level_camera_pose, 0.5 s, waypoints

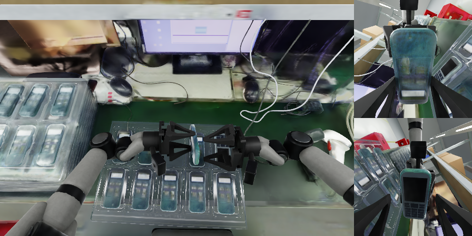R 80 531 193, -100 5 -5, -7 -89 45, 71. L 34 545 224, 100 7 3, -5 89 -45, 53. Camera 700, -1 88 48, 100 1 0
R520633298400505495493411545071 L509636306600507503495589455053

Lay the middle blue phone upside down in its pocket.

R519634297400501496497412547072 L509637305600502504500588453042
